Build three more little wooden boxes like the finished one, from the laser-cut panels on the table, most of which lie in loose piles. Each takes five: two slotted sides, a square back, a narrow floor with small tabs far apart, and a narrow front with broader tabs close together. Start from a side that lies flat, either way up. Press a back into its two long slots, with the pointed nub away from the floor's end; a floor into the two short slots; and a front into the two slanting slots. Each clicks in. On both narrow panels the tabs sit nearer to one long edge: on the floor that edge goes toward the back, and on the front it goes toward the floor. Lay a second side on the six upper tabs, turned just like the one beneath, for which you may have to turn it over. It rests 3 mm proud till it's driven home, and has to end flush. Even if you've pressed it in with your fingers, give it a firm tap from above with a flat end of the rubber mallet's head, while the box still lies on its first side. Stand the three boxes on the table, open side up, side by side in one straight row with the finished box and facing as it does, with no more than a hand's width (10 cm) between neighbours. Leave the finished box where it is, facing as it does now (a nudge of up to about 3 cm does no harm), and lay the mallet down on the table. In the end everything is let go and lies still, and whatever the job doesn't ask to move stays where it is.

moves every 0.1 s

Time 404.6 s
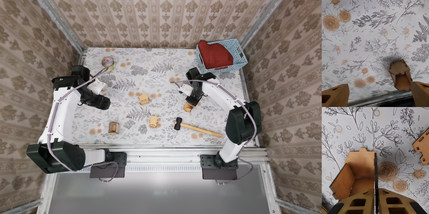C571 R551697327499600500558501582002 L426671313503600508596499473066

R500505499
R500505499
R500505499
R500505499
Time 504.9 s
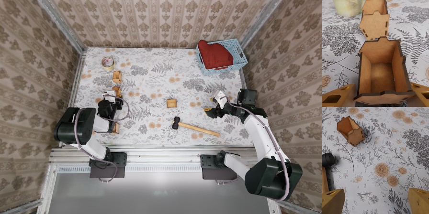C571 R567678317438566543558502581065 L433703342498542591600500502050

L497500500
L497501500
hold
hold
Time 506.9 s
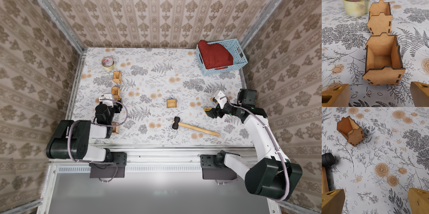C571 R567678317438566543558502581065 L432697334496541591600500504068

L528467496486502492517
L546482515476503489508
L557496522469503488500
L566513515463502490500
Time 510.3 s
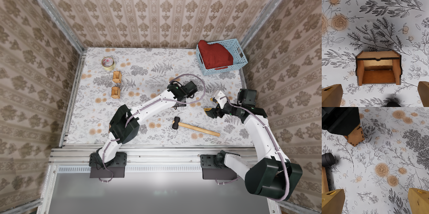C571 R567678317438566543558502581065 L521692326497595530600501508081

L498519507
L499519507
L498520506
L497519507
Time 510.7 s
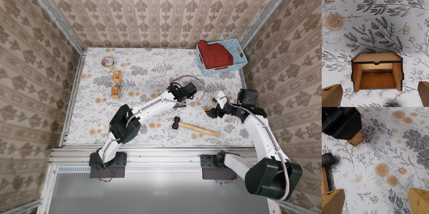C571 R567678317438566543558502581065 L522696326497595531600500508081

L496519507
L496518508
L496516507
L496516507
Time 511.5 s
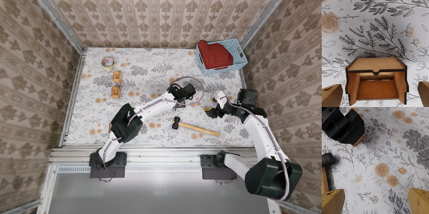C571 R567678317438566543558502581065 L522700327497595531600500508081

L495510505
L494510505
L494510505
L495509504
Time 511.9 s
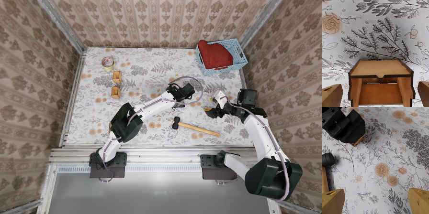C571 R567678317438566543558502581065 L521701328497595531600501508081

L498505502
L502502500
L502500499
L502500498
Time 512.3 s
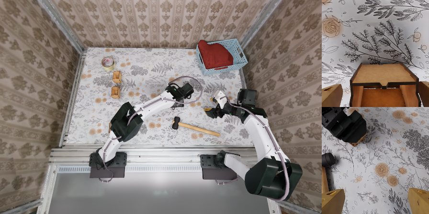C571 R567678317438566543558502581065 L520702329497595531600501508081

L501500498
L501500498
hold
L500500499499500500468
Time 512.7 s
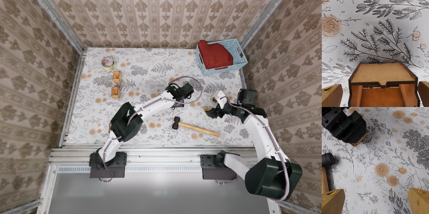C571 R567678317438566543558502581065 L520702328497595530600500508073

L500500499499500500468
L500500499499500501484
L500500500500500500492
L500500500500500500492
L500500500500500500492
L501500500
L501499500
L501499500
hold
L500493500
L500486500
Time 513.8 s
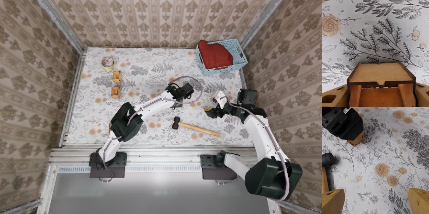C571 R567678317438566543558502581065 L520702328498595530600500508058

L487478505497508503490
L474471509494517505490
L450471516491525507490
L433469520490531507490
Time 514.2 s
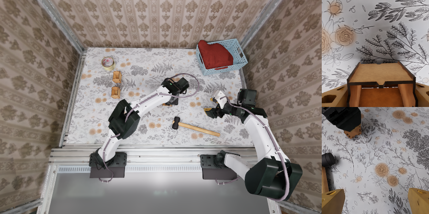C571 R567678317438566543558502581065 L512701332495597523600506493058

L425466516490537504490
L423467509489541503490
L425473499489546500490
L427479493489548498490
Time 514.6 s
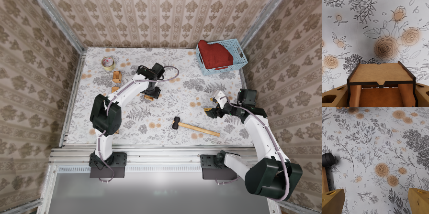C571 R567678317438566543558502581065 L485695339497599512592507461057

L427483483491550495490
L429483480493552491490
L433483474497553488490
L438483472500554485490
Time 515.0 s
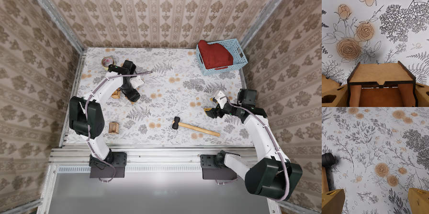C571 R567678317438566543558502581065 L458695334506600501567496426057

L446486466504553483490
L453487465507552482490
L463489465511547482490
L471490468514543483490
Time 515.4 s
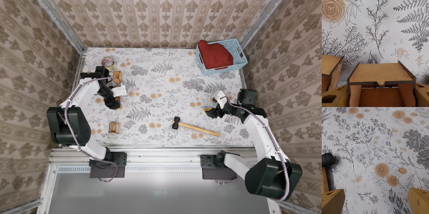C571 R567678317438566543558502581065 L438694324520598497530491405057

L483498475514534486490
L491505484513525489490
L500512493510517492490
L504515497508510494490
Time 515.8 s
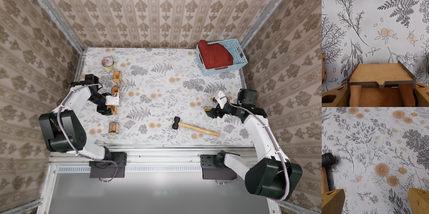C571 R567678317438566543558502581065 L433699318527596498508495400057

L506512500506506495490
L506511499504503496490
L505506499503501496490
L505503497502500496490
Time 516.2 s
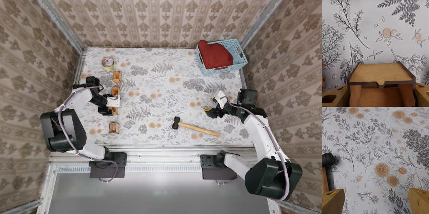C571 R567678317438566543558502581065 L433702318528596500504499400057

L505500497501500496490
L505500497501500496490
L505500497501500496490
L505500497501500496490
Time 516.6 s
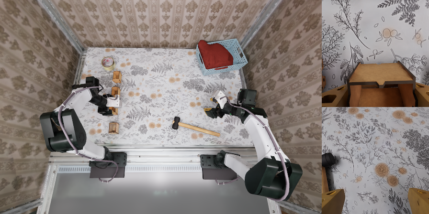C571 R567678317438566543558502581065 L433702318529596500504499400057

L505500497501500497490
L505499497
L505499497
L505499497
L505499497
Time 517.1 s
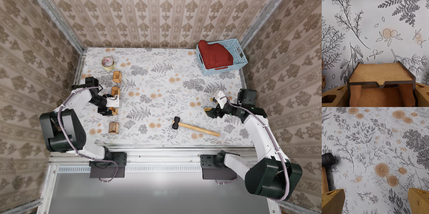C571 R567678317438566543558502581065 L433702318529596501505499400057

L505499497500501498515
L505499497500501498515
L504499497500501498511
L503498498
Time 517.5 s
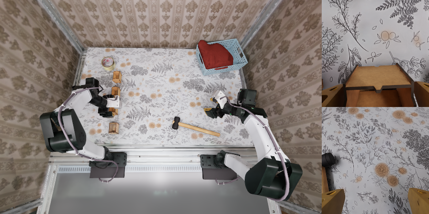C571 R567678317438566543558502581065 L434703317531595501504499400071

L501497499
L501497500
L500497500
L500497500
L494488501
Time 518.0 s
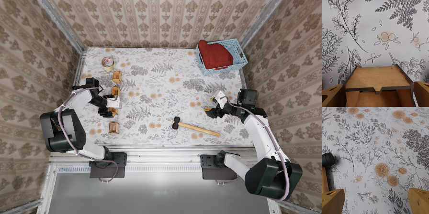C571 R567678317438566543558502581065 L434703317531595500504499400071

L489480502
L487470502
L485463503
L488464500
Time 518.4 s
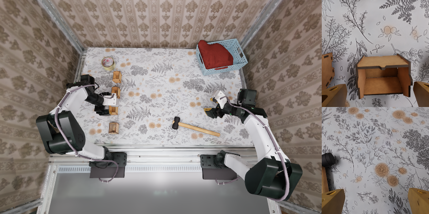C571 R567678317438566543558502581065 L431696319531595502504501400071

L490467496
L491464492496500500500
L490459490495500500500
L490453491497499500500
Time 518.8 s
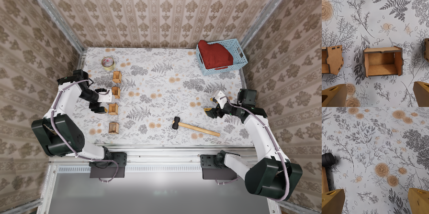C571 R567678317438566543558502581065 L428686320531595502503501400071

L491451490
L493457490
L495462490498500500500
L497476490
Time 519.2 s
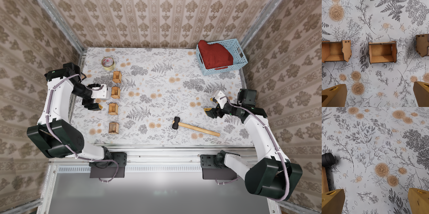C571 R567678317438566543558502581065 L426674319531595503503502400071

L498485490497499500500
L498491493
L497492496
L497492498
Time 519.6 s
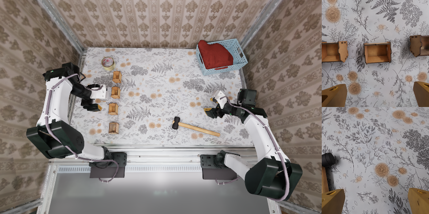C571 R567678317438566543558502581065 L427673318532595501503500400071

L496492498
L497494499
L498497498
L499498499
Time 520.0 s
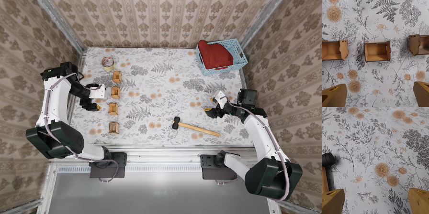C571 R567678317438566543558502581065 L426671317532595501504500400071

hold
hold
hold
hold
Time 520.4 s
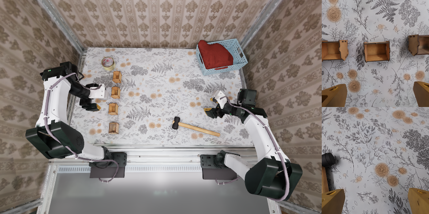C571 R567678317438566543558502581065 L426671317532595501504500400071

hold
hold
hold
hold
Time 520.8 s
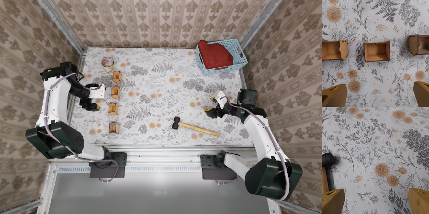C571 R567678317438566543558502581065 L426671317532595501504500400071

hold
hold
hold
hold
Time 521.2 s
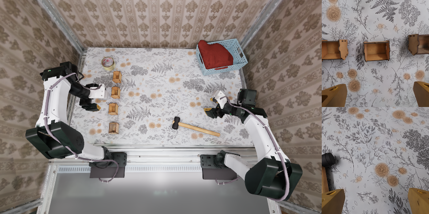C571 R567678317438566543558502581065 L426671317531595501504500400071

hold
hold
hold
hold
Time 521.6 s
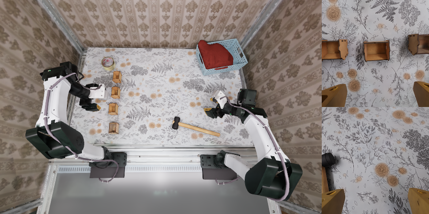C571 R567678317438566543558502581065 L426671317531595501504500400071

done
